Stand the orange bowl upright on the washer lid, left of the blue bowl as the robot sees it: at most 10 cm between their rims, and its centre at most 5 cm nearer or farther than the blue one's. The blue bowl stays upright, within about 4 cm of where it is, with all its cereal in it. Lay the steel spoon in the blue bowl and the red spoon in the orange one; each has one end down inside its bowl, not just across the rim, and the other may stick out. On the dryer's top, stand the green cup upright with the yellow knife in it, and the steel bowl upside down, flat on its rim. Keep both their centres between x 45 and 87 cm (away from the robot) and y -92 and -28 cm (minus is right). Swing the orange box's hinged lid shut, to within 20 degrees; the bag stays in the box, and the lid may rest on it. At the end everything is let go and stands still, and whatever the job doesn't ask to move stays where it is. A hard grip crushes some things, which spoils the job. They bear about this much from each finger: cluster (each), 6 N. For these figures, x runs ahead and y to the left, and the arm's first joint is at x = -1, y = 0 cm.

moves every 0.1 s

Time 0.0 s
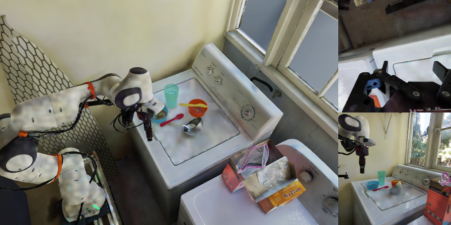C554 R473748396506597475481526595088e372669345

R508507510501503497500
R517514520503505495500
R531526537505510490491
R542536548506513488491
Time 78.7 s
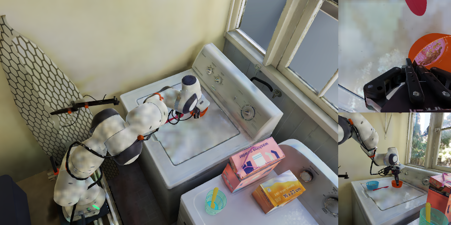C554 R541786454522597513507485599005e449690361

R499501499500501500495
R498502498
R498502498
R498502498
R498502498
R498502498
R498502498
R498502498
R498502498
R497491499
R497481499499499500496
R489470502499494501496
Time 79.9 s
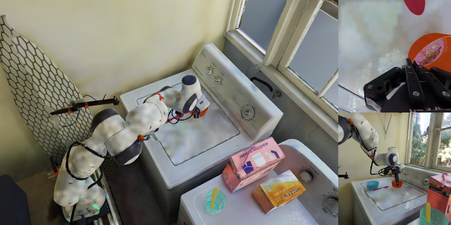C554 R541786455522597513508485599004e449689361

R481459505498489501496
R465448511497479502496
R452442515497472503496
R438444519496464503496
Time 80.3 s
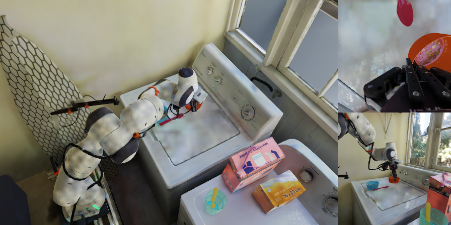C554 R532775460519597515490486599004e445686360

R429450519496460503496
R425462519497457503496
R424472519497455502496
R426485518499454502496
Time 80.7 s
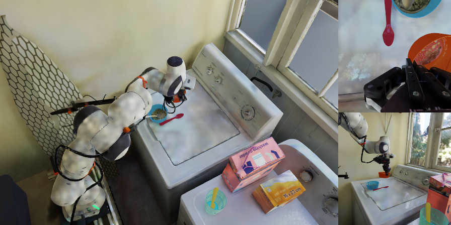C554 R511766469510598519451488586004e438680359

R427494519500454501496
R428505519501455501496
R430513521502455500496
R437517521504459500496
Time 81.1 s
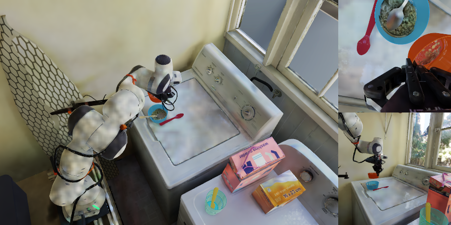C554 R489770475500598519419489557004e435678359

R444519522506462500496
R458515520507470501496
R470511518507476501496
R485502514506484500496
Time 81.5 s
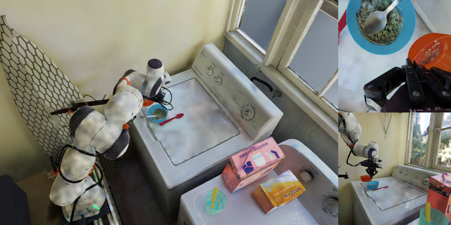C554 R475778478493598520406486532004e437679359

R495495512505490500496
R501490510504494499496
R504487509504496498496
R504486509504496498496
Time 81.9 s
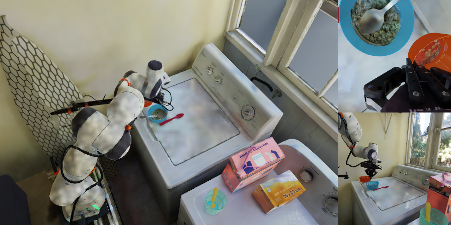C554 R474779479491597521405485528004e438680359

R504486509504497498496
R504487507503498499496
R505490504
R504493501
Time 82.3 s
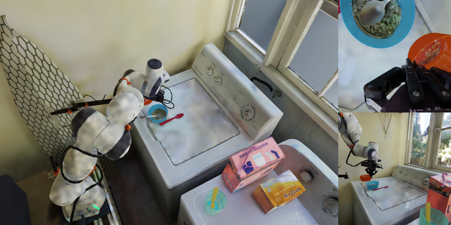C554 R474777481492597524404486525004e438680359

R502497500
hold
R498500499
R497501499
R497501499
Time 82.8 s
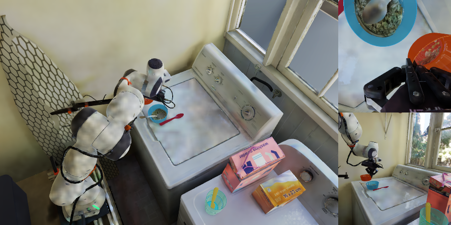C554 R475776481492597524404486525004e438680358

R497501499
R498501499
R498501499
R499501499
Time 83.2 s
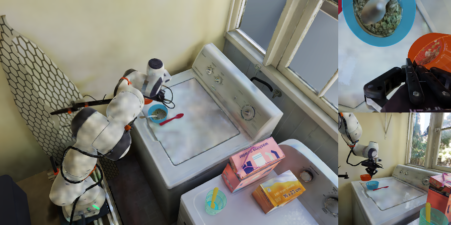C554 R475776481491597524404485525004e438680358

R499501498
hold
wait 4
R499511501
R499523502
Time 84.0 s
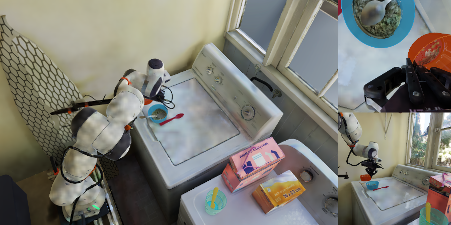C554 R474777481491597523404485525004e438680359

R499528503
R501529504
R503525506
R505523506502500497497
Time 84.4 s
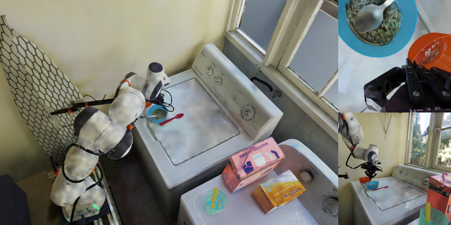C554 R473783480489597522405484525004e440681360

R505517507502500497496
R505512507502500497496
R504508507502500497497
R505506506502501497497
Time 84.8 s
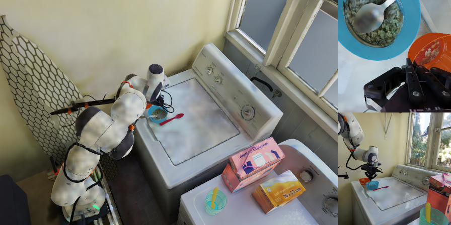C554 R473786480489597522404484524004e441682361

R505506506502501497497
R505506506502501497497
R503506505501501498530
R501504504501501499530
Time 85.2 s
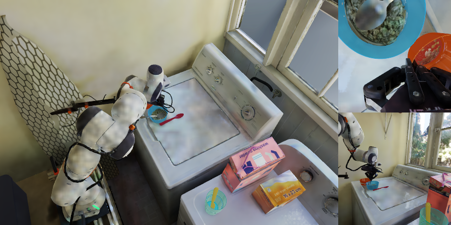C554 R474787481492597523404486524010e441683361

R500502502500501500529
R501500501500501500520
R501500500500501500511
hold
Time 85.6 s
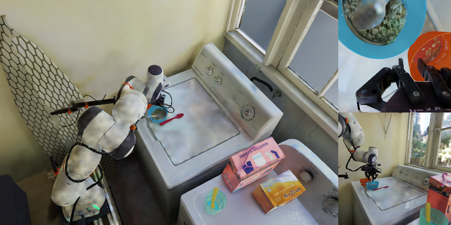C554 R474787482492597523404486525035e442683361

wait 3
R501486496
R502474493
R506460488498502501500
R509450483496504503500
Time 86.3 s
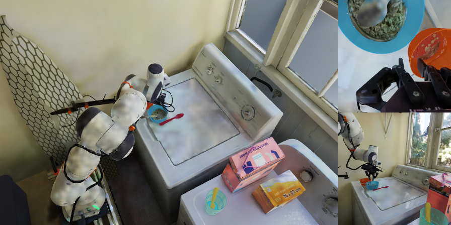C554 R476782481492597525405486527034e440682360

R518443474491511506500
R526439469487517509500
R539447461481527513500
R549456456476536516500
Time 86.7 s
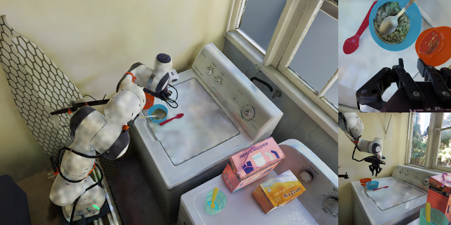C554 R486768472490599513413485547034e438680360

R554485455474540516500
R553509459474540517500
R544532468477535515500
R538546474480529513500
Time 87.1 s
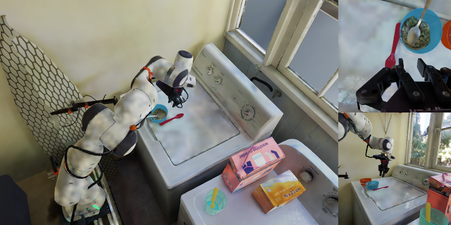C554 R503768458481598494440494580034e444687366

R527545483484522511500
R519537488488516509500
R509520494492509507500
R502506497495505505500
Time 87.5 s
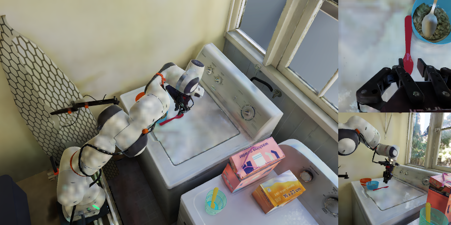C554 R510780455475596488455499589034e453696371

R498498498497502504500
R496496497498500504500
R495497496498499504500
R495499495498499504500
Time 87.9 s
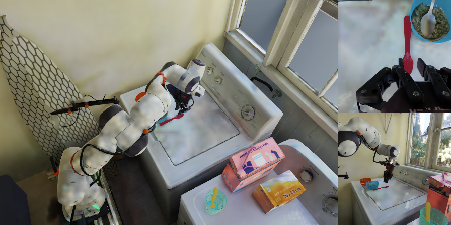C554 R510780455473595487456501590034e453698373

R496500497498499504500
R497501499
hold
hold
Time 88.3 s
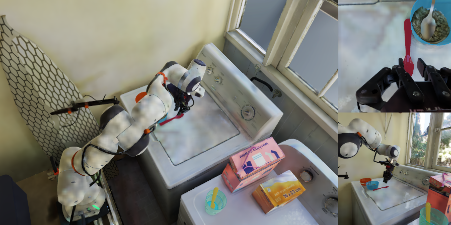C554 R509780454471594485456501590034e454699373

hold
hold
hold
hold
hold
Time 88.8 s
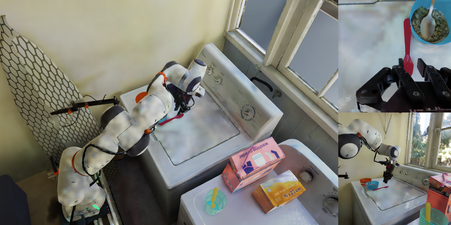C554 R509780455470594485456500590034e454700374

hold
R493509497
R486518495501501499500
R483526494
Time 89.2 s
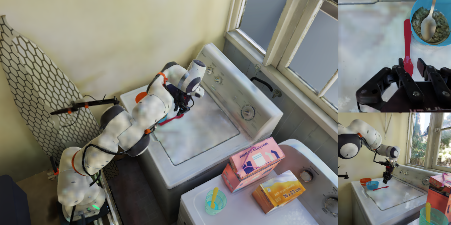C554 R508782454470594485455500589034e454700373

R482530493
R483527492
R485523492501503499500
R487518493501503498500
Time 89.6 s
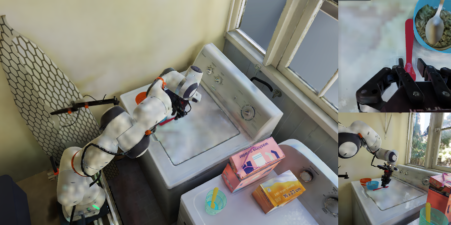C554 R505790453470594484454500589034e455699372

R489515494501503498500
R491509496501503498500
R493504497501504498500
R495501498501504498500
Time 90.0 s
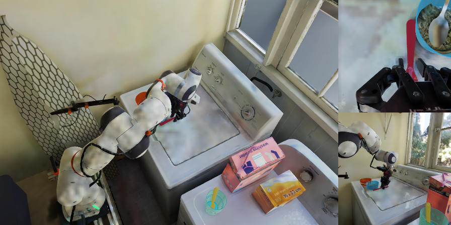C554 R504793452469594484454500589034e454699371

R495501498501504498500
R495501498501504498466
R495501498501504498466
R495502498501503498469
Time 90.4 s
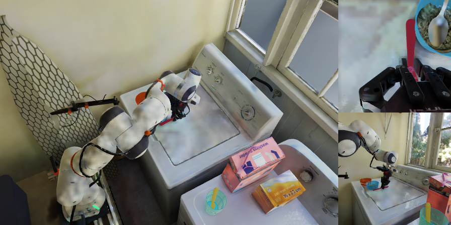C554 R504793452470594486456500590019e454697370

R494502498500502499478
R495502499500501500484
R496502500500500500484
R498502501500499500484
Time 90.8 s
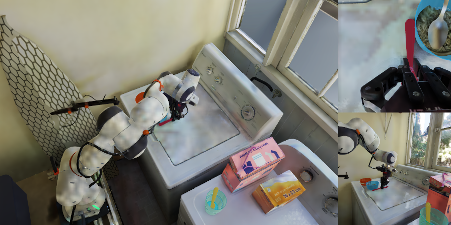C554 R503793452471595486457500590016e453696369

R499502501
R500502501
R500502501
R500502501
R500502501
R500502501
R500502501
R500502501
R500502501
R500502501
R500502501
R500502501
R500502501
R500502501
R500502501
R500502501
R500502501
R506495496
R511489491
R516477488
